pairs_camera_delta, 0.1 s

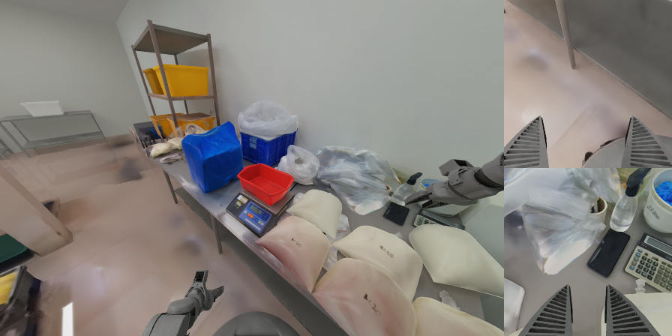R 687 149 588, 17 50 85, 94 18 -30, 50. L -206 584 684, 0 48 87, 100 1 0, 119. Base. Camera 623, 0 -86 -51

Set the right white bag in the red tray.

R: position x=+0 y=+0 z=+0 grip=+1 | L: position x=+0 y=+0 z=+0 | base forward=-4 left=-9 turn_left=+0.0
